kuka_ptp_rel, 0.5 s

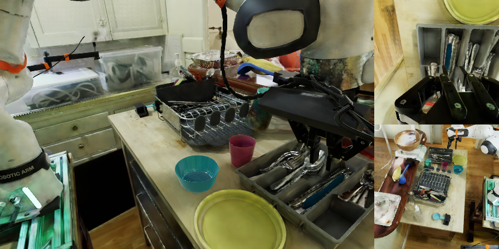R joints -26 32 -18 -89 23 129 -59, 573 -464 146, 21 -1 -98, -8 100 -2, 27. Camera 190 -641 404, 41 80 -44, 87 -48 -6

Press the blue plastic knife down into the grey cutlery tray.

PTP_REL {A1 -0.37, A2 -0.06, A3 0.34, A4 0.04, A5 0.01, A6 -0.02, A7 -0.11}
GRIP(27.2)
